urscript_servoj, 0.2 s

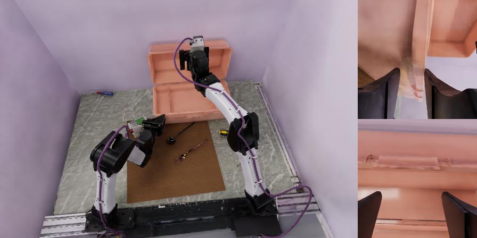R joints 22 132 128 -2 20 0, 647 -107 308, 99 3 -11, 4 -100 3, 80. L joints -30 123 42 75 -18 -90, 444 63 103, 97 -22 -8, 8 -3 100, 33. Camera -117 5 946, 55 -3 -84, -8 -100 -2
servoj([0.3818, 2.3102, 2.2319, -0.0389, 0.3459, 0.0036]) # right
rq_move(17) # right
servoj([-0.5300, 2.1421, 0.7302, 1.3174, -0.3060, -1.5766]) # left
rq_move(157) # left

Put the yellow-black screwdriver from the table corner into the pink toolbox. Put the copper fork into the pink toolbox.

servoj([0.4109, 2.0763, 1.9154, 0.0951, 0.4113, 0.0264]) # right
rq_move(19) # right
servoj([-0.5174, 2.0912, 0.6419, 1.3943, -0.2216, -1.4619]) # left
